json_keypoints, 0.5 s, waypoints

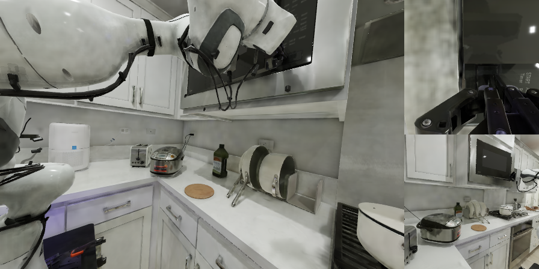R 595 -482 635, 100 -5 2, -2 0 100, 0. Camera 136 -618 381, 69 72 -3, 72 -69 7
{"arm": {"points": [475.4, -476.6, 631.7, 595.5, -482.2, 624.4, 595.0, -482.2, 644.8]}}

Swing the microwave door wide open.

{"arm": {"points": [478.7, -437.5, 635.5, 598.7, -438.2, 625.4, 598.7, -438.2, 645.4]}}
